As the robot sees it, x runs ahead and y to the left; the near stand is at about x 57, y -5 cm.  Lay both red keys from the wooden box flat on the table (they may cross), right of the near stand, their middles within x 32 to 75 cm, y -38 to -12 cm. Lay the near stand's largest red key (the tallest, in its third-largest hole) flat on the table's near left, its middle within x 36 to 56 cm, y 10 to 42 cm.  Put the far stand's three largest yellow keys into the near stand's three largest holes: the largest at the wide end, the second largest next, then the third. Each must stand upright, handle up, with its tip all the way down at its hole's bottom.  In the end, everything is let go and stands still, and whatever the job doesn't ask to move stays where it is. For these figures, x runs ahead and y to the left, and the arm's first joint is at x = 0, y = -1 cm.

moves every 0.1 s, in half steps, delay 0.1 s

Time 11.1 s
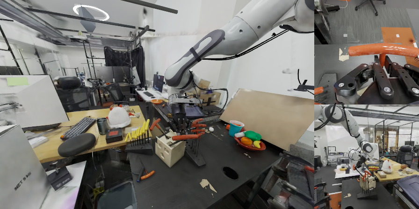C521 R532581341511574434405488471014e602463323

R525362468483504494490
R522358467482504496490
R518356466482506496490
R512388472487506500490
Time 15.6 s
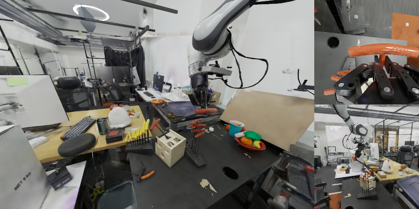C521 R554552349507591460411487455014e624431304

R597500526536488512490
R599502538536486512490
R582498526528490510490
R581498529525490508490
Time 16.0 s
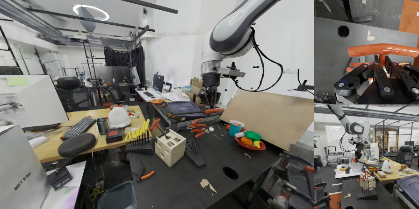C521 R565553355503597475414490449014e632425297

R581498534524490510490
R588502545528490512490
R576500536523490508490
R578502537523492508490
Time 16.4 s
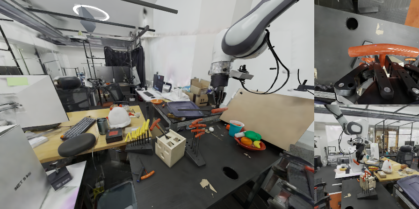C521 R575554362499599484416491446014e637423294

R578504539523490508490
R582506545523490508490
R573504535520492505490
R573510535520492505490
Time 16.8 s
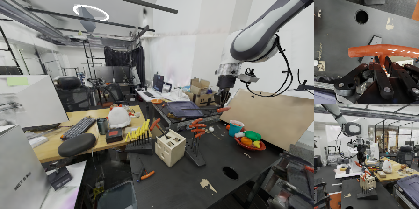C521 R585556369496600492418493443014e640422294

R570516536521490507490
R574522542521490507490
R563518532517492506490
R559532531517494506490
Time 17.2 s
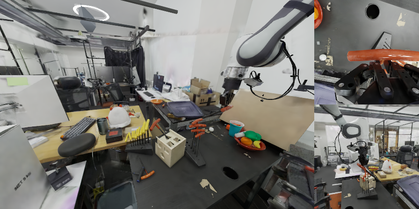C521 R595559376494600500420495440014e642422295

R552544533517492506490
R554560535516492508490
R544554526513494504490
R540564524511496504490
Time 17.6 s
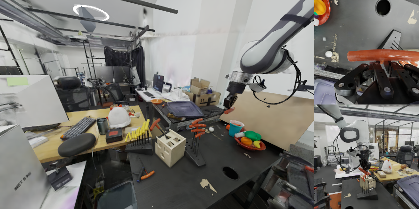C521 R603565382491599506422497438014e642423298

R535570522511496504490
R533580522511496504490
R526568515509496503490
R520576511508496503490
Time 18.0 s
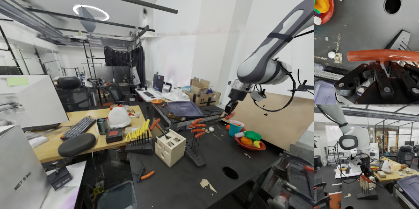C521 R608575385490599510422498437014e639427306

R511580510508496503490
R506586513508496503490
R504572512506498502490
R503578510
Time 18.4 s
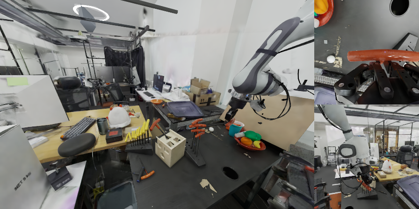C521 R611587385489599511423499436014e636433316

R499580510
R497588508506498502490
R497574508506498502490
R498578506
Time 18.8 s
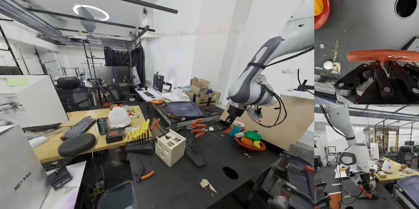C521 R612599385489599511423499436014e636441326

R496580507
R494588506506500502490
R494574504
R493582502
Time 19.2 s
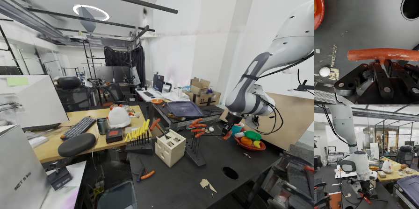C521 R613611386490599512423500436014e637450335

R493586502
R493594502
R491578501503496503490
R491574501503496503490
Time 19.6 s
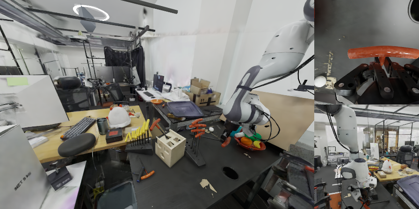C521 R613623385491599512423500437014e636461342

R489564502504496506490
R488556504504498506490
R489548502504498506490
R489532502505498504490
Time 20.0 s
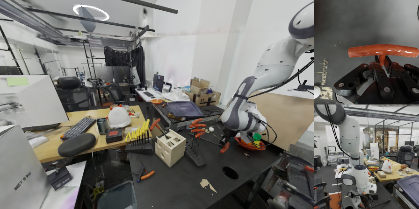C521 R614633385490599512423500436014e637470347

R486524504505498504490
R484518503505498504490
R485516501505498504490
R487516500503498503490
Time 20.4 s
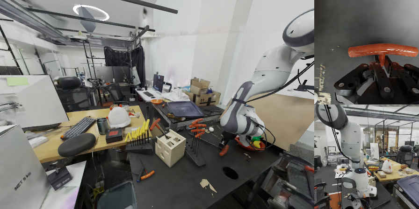C521 R614638386490599512423500437014e637475349

R487516500503496503490
R487516500503496503490
R488514498503496503490
R490508499503498503490
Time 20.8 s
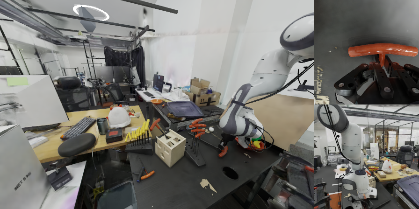C521 R613641386490599512423500437014e637478350

R492504497505498504490
R492498499505498504490
R492496497505498504490
R491494497
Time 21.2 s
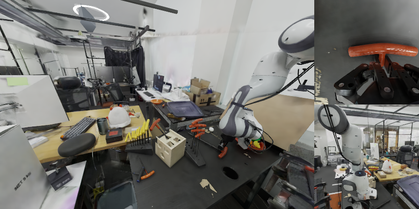C521 R613642386490599512423500436014e637480350

R491494497
R491494497
R493492496
R497492495
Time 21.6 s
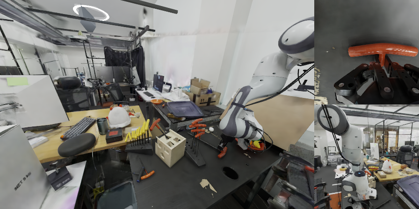C521 R612643386489598513423500436014e639480351

R499494496
R501494496
R501496498
R501496498
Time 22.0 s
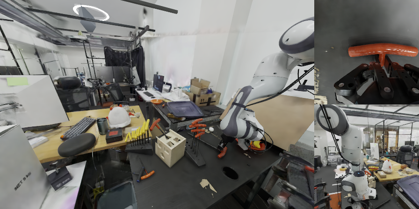C521 R612642386488598514423500436014e639480351

R501496498
R501496498
R501496498
R501496498
R501496498
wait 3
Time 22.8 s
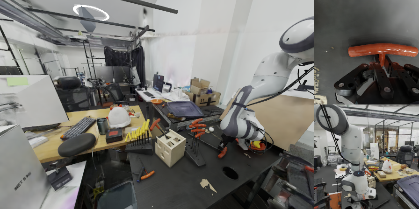C521 R612642385488598514423500436014e640480351

hold
R499500502498500499521
R499500502498500499521
R499500502498500499521
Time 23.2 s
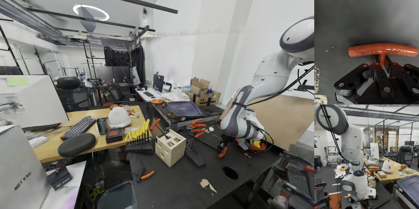C521 R612641386488598514423500436018e640480351

R501504498498500499512
R501506496
R504508495
R503508497
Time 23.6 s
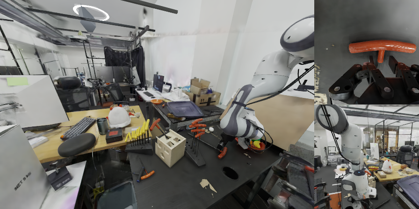C521 R612641386488598514424500436035e639479350

R505506497
R503506499
R502506501
R500504500
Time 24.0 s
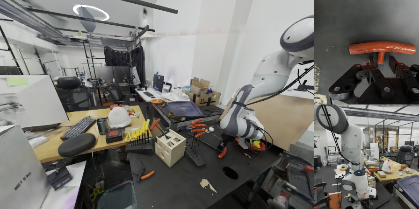C521 R612641385488598513424500435035e639479350

R500504500
R500504500
R500504500
R499504502
hold
hold
R499502504
R499502504
R499502504
R499500504
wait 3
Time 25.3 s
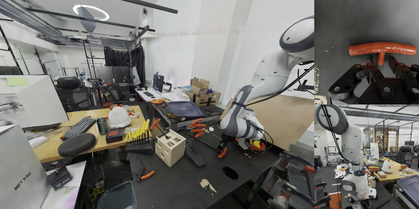C521 R612642385488598513423500436035e639479350

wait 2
R500468500
R500434500
R497392501502496501505
R495354496503494503505
R493324489503490505500
R496358480499492504500
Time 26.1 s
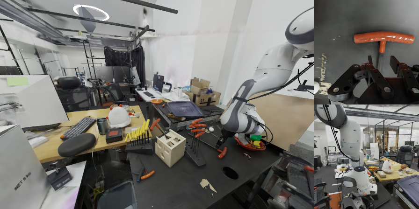C521 R611632389488598517424502435040e639471348

R499352472498490506500
R499348472500490506500
R494334473502488507500
R483324475504484508500
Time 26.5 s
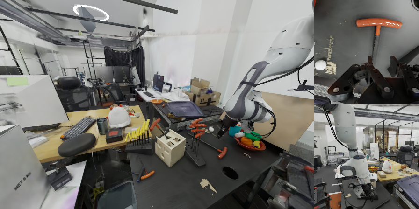C521 R608612390485597520426502433040e641454339

R475318475504482508500
R460324474504480508500
R452332473506480506500
R434350476507480504500
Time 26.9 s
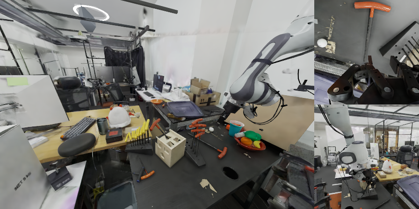C521 R600588392477595522431501428040e645438326

R422366476508480503500
R421398477508482503500
R424424481506486502500
R429444484506488502500
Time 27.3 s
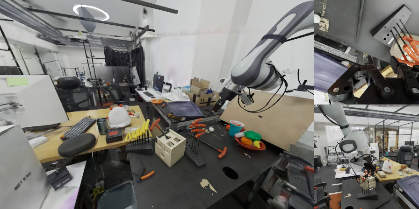C521 R586570391471592526437502423040e644429313

R449464489503490499500
R443470493503490499500
R437474500503490499500
R427474503504488499500
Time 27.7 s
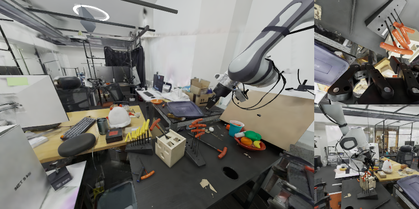C521 R575564390468591527440503420040e641428310

R440480503502490501500
R435488503502490501500
R432496507502490501500
R421502509504490499500
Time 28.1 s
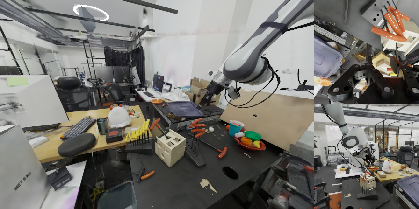C521 R563560390466590528443504418040e637429309

R434506507503492499500
R430510508502492501500
R425514508504492501500
R418516510506492502500
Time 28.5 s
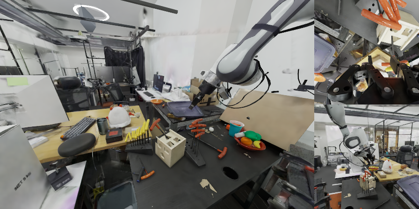C521 R552560389464589528446504416040e632431311

R433514511506492500500
R428520507506492502500
R425524508506492502500
R417528508508492503500
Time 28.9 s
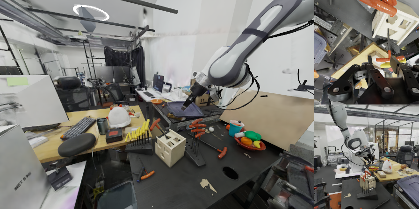C521 R540562389461588528448505415040e625435313

R432526509508492503500
R431532504508492503500
R429536503508492501500
R425538502508492501500
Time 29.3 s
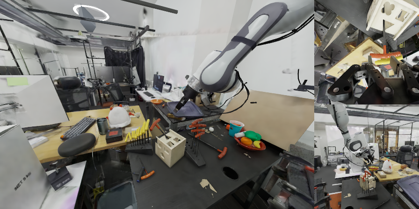C521 R529565387459586529451506413040e618439314

R434532503506492502500
R440532503506492502500
R453532507506494502500
R461530508506494500500
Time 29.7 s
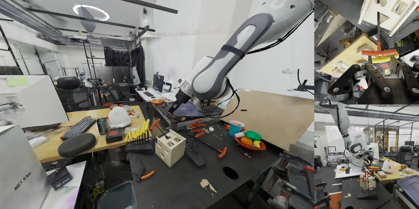C521 R518570385457585529453507412040e611445315

R466526507506496500500
R470522507506496500500
R475516506504496499500
R481514506
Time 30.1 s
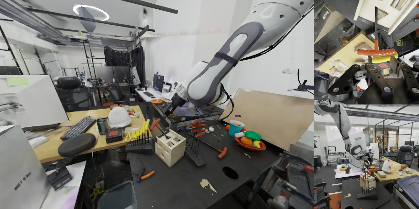C521 R513573384456584530454508411040e607449316

R485512508504496501500
R487512508
R487512508
R489510507
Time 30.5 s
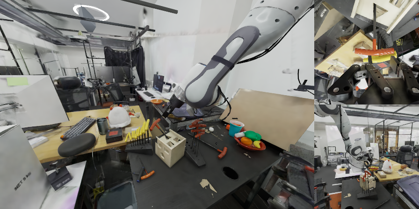C521 R510575384455584530455508411040e605451316

R492508506
R496504507
R499502508
R501502509
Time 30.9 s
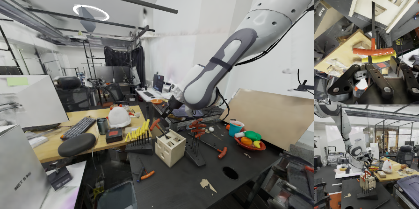C521 R509576384455584530455508411040e604452316

R503502510
R504502508
R503502505
hold
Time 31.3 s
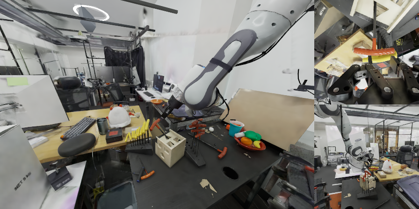C521 R509576385455584531456509411040e604452316

hold
hold
hold
R495528509
R489556515
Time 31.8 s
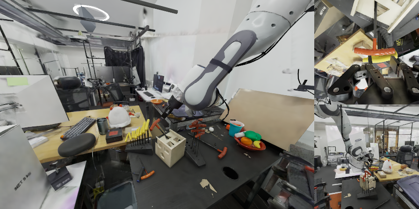C521 R509576385455584531456509411040e604453317

R487556514
R480570521
R478570522
R478558520
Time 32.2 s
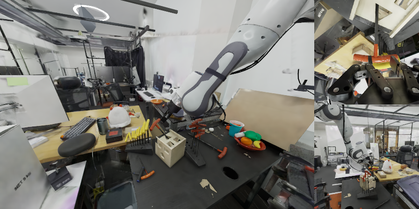C521 R508584386455584531456509411040e601459320

R476552521
R477542519
R477536518
R482528515
